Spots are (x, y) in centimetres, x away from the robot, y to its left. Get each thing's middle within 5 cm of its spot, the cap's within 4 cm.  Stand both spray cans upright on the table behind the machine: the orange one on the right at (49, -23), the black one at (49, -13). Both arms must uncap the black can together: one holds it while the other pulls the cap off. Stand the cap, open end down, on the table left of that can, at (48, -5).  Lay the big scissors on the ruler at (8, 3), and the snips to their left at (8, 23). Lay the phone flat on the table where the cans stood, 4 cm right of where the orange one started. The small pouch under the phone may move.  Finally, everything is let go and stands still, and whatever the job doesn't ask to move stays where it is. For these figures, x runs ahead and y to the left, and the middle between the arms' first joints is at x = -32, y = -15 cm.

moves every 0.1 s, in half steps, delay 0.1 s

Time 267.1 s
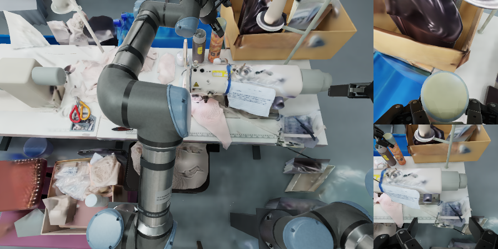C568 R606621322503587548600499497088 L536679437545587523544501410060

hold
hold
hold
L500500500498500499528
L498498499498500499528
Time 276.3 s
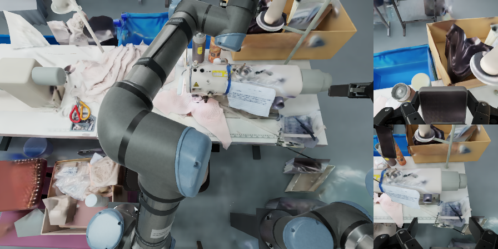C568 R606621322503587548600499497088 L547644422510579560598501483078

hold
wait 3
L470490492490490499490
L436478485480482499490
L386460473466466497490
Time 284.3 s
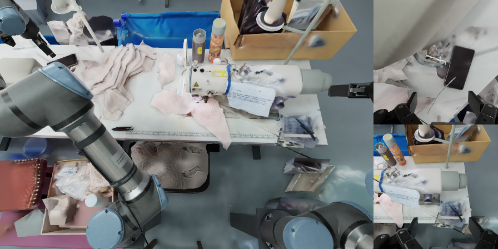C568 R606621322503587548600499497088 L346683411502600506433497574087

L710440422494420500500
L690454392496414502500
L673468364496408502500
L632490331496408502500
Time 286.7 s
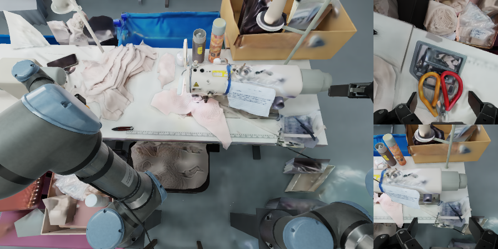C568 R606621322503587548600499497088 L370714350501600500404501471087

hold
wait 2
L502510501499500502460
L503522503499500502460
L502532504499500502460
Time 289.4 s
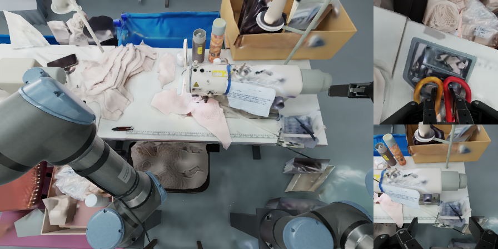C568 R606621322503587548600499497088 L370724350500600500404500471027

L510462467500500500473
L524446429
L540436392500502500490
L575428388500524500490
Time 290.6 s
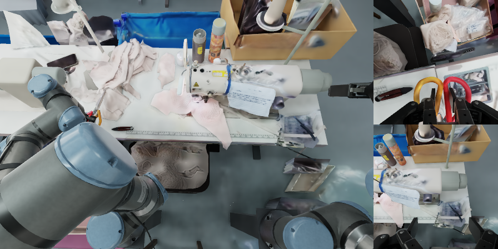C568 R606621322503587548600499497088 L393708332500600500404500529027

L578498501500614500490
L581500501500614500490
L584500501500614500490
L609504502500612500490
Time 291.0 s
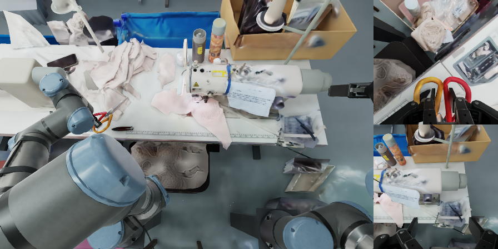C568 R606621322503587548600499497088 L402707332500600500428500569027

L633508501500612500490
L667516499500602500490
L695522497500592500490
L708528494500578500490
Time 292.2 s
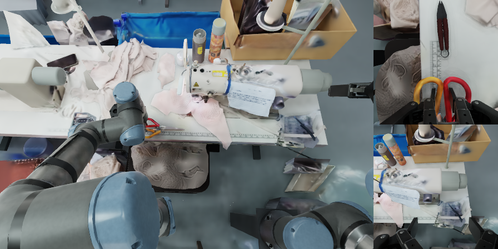C568 R606621322503587548600499497088 L451719331500600500503500600027

L507530498
L505518497
L504510498
L504506498
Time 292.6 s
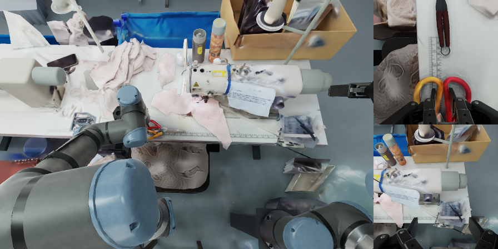C568 R606621322503587548600499497088 L452723331500600500504500600027

L501504498
hold
hold
hold
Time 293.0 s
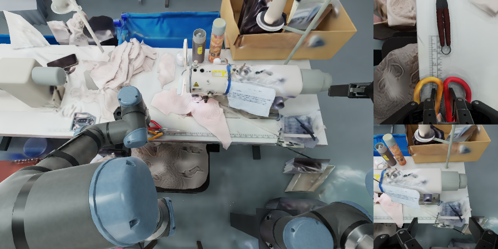C568 R606621322503587548600499497088 L453724331500600500504500600027

hold
L500498500500500500514
L500498500500500500513
L500498500500500500513
L500498500500500500513
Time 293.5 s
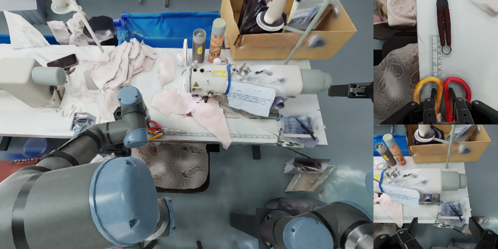C568 R606621322503587548600499497088 L453724331500600500504500600027

L500464500500500500513
L500430500
L500380503
L500340503
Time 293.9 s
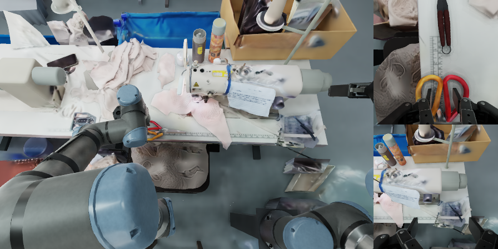C568 R606621322503587548600499497088 L453720331500600500504500600040

L500332503
L500334500
L501378498
L501420498
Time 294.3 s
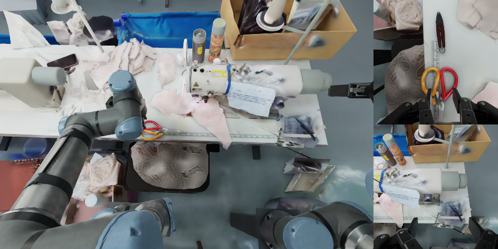C568 R606621322503587548600499497088 L453701331500600500504500600040

L501454498
L500478500
L500490500
L500496500
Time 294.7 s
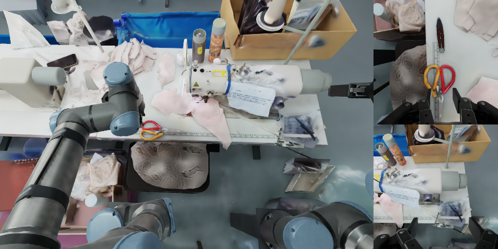C568 R606621322503587548600499497088 L453694331500600500504500600040

hold
hold
hold
hold
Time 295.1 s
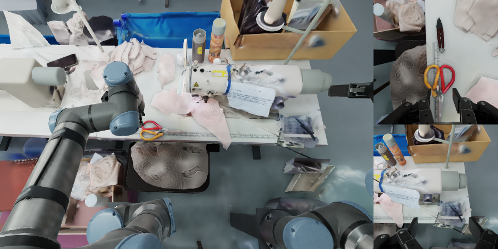C568 R606621322503587548600499497088 L453693331500600500504500600040

hold
hold
hold
hold
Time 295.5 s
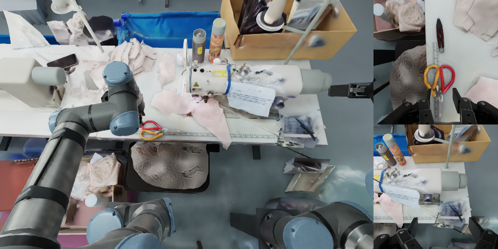C568 R606621322503587548600499497088 L453693331500600500504500600040

hold
hold
hold
hold
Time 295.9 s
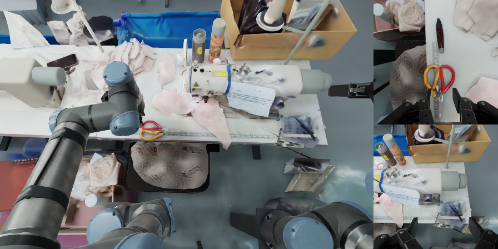C568 R606621322503587548600499497088 L453694331500600500504500600040

hold
hold
hold
hold
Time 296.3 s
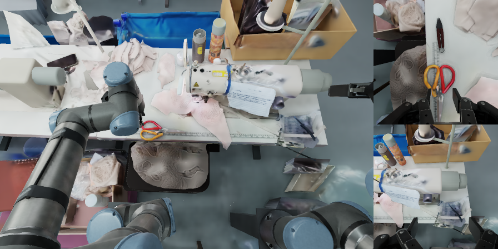C568 R606621322503587548600499497088 L453694331500600500504500600040

done
